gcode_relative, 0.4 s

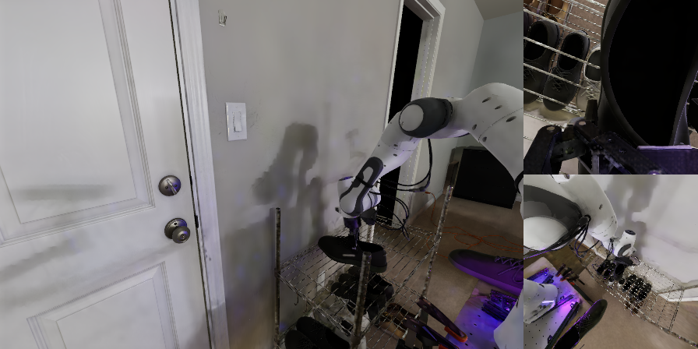R 527 -222 -78, -19 -8 -98, -41 91 0, 83. Camera 70 629 533, 79 -55 -27, -58 -82 -3

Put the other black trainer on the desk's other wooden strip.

G91 G1 X-3.4 Y-0.6 Z61.9 A0.0 B0.0 C0.0 S43.5
